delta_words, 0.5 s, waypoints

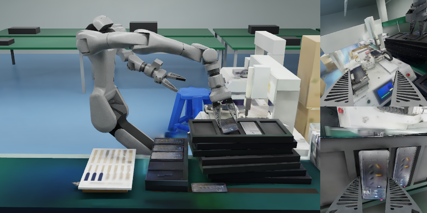R 328 661 1582, 27 92 -28, 96 -28 0, 71. L 123 615 2071, 88 35 -32, -42 27 -87, 119. Camera 922, 0 34 94, 100 0 0

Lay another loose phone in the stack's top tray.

R down 4 away 2 tipaway 2 open 15
